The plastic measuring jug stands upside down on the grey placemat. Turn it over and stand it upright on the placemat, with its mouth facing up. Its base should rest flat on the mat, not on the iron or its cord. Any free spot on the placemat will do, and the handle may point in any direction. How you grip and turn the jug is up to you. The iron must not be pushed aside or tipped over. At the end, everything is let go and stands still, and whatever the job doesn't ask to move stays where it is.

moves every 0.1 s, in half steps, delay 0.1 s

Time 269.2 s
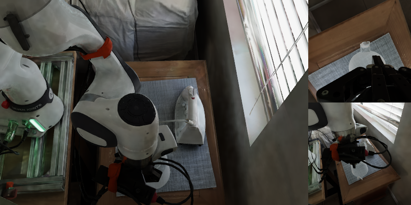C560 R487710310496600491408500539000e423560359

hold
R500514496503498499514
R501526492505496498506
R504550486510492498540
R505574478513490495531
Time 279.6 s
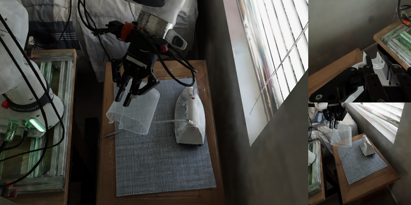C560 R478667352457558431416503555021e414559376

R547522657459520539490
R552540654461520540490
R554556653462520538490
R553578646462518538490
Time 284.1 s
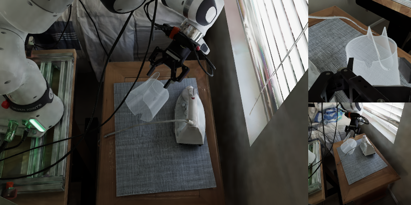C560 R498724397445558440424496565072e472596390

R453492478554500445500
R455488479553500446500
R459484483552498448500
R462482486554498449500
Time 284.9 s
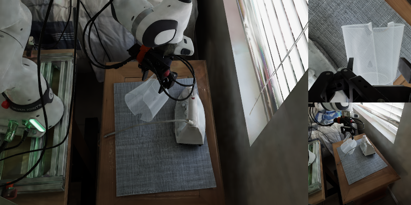C560 R496726396484598487425496566072e446568374

R477476497543496455488
R478476495534496460488
R482480492524494469488
R485482489513494475500
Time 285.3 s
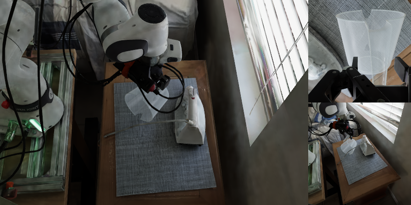C560 R495724397500600508425495566060e439564372

R487488486505494483500
R487490486498494488500
R488492486497496492500
R489494489497496492500
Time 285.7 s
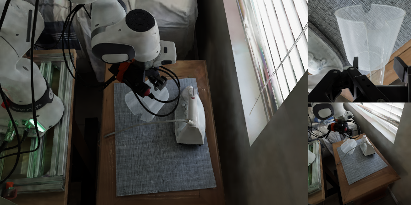C560 R495723397506599513425496566058e437563371

R489494489497496492500
R489494489496496494500
R491496490
R496496494
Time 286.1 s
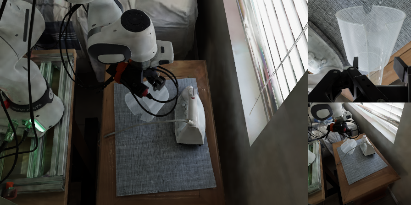C560 R493722396508599512424499565058e436563371

hold
hold
R503500503
R503502503
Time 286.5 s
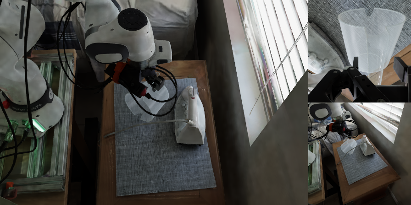C560 R493722395509599511423500564058e435563372

R503502503
R503502503
R503502503
R503502503
R503502503
R503502503
R501502503502500501460
R500502504502500501460
R498502504502500501460
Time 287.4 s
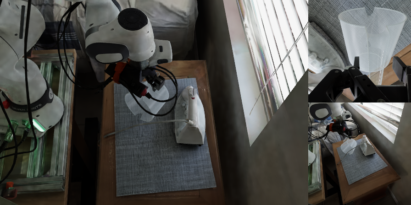C560 R494722395509599511423500564045e435563372

R499502502502500501460
R499502502502500501465
R500502500500500500474
R499502502500500500475
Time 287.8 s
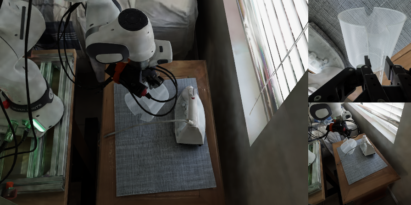C560 R494722396509599512424500564025e435563372

R499502502500500500475
hold
hold
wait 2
R499494502
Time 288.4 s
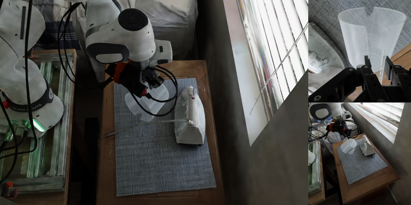C560 R494722396509599512423500564025e435563372

R499486502499500502490
R501464507486496512490
R503442508473494523490
R509438508457492530490
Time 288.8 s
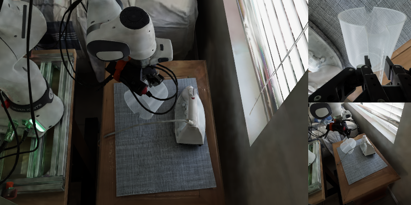C560 R493721398503599511422495563025e433562373

R513440505446492531490
R511458505438492533490
R513476501435494535490
R516496509436496538490
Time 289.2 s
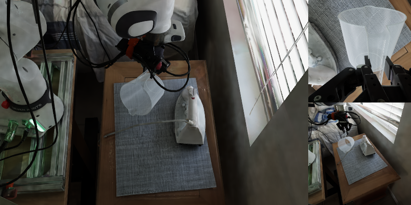C560 R493713401487598484418498557025e435563374

R517510522437498541490
R517530527436498543490
R518542525433498541490
R518556523428496541490
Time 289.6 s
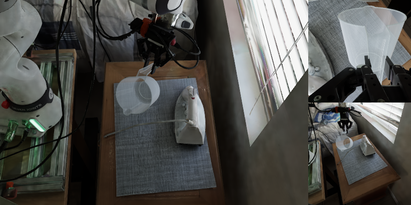C560 R493714405469584455415496553025e456576373

R520564519425496540490
R521572518422494536490
R523578516421494534490
R524584515426494527490
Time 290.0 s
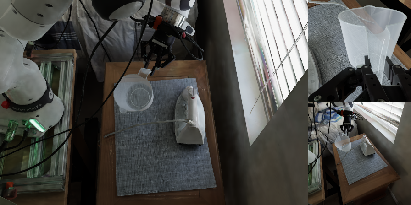C560 R492725407456555430413493549025e476601386

R527586514432496523490
R531570509449498513490
R532550507465500505490
R535520504479502498490
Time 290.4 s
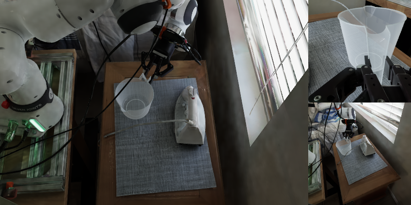C560 R490740409453529417412495548025e481627402

R540500504489502495490
R539492501494500493490
R535490500497498492490
R530488500497498492490
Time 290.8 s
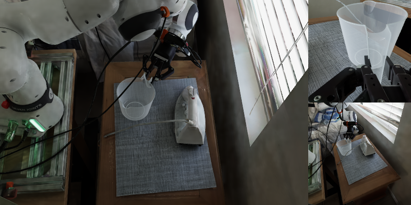C560 R491741409451526417414496550025e481635404

R529488499497496492490
R529488499497496492537
R529488499497496492537
R524488499496496494537
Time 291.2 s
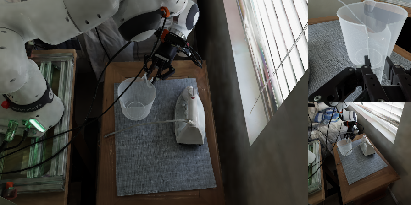C560 R493741409452526417413497550033e481636404

R515488500495498496528
R506488500496498498519
R500490500496498498510
R496494498
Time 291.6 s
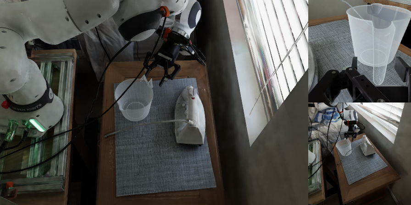C560 R495740409453527416413499549062e481636405

R496494498
R497496497
R499498497
hold
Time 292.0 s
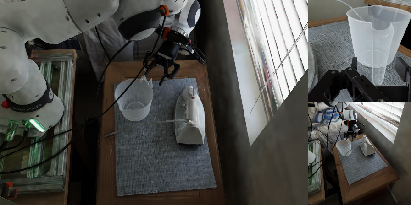C560 R495740409453526415412499548062e480636406

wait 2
R505488513
R513478525
R525444550
R536416569
R533396571
R525388563505502504500
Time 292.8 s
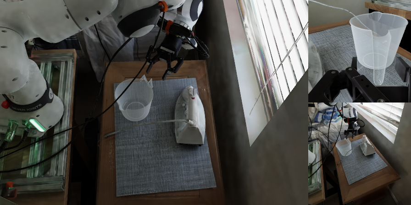C560 R500731415455525414412503547062e479634408

R512406544506504507500
R504426526506504507500
R499458513506504507500e495470502
R496480505506504507500
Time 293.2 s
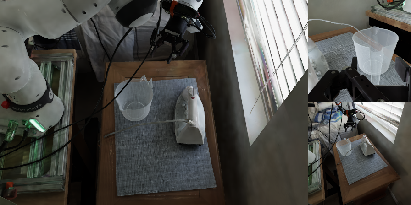C560 R502718420455526415412503547062e477629411

R493492501506504507500
R494498500504502506500
R493498501504502506500
R493498501504502506500
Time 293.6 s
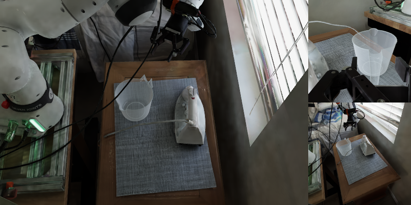C560 R502718420453526415413502549062e477628411

R495498502
hold
hold
hold
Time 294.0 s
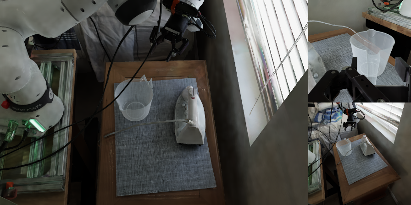C560 R501717421452525416413499549062e477628411

hold
hold
R500504500
R500504500
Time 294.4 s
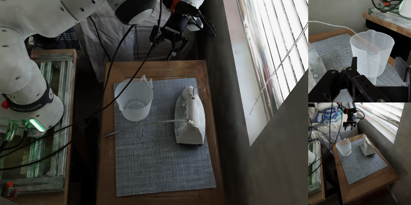C560 R501717421452525416413499549062e477628411

hold
hold
hold
hold
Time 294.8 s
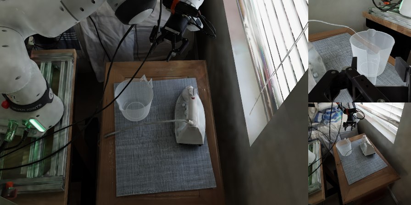C560 R501717421453526416413499549062e477628411

hold
hold
hold
hold
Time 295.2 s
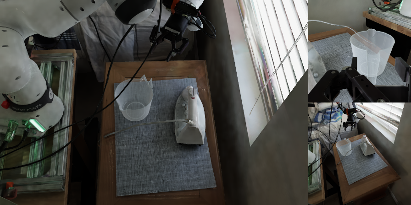C560 R501717421453526416413499549062e477627411

hold
hold
hold
hold
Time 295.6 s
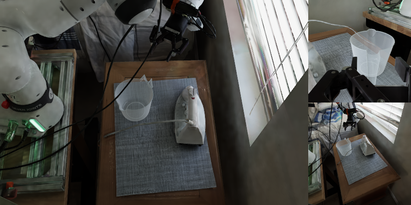C560 R501717421453526416413499549062e477627411

hold
hold
hold
hold
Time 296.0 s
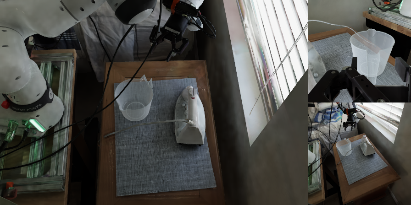C560 R501717421453526416413499549062e477627411

done
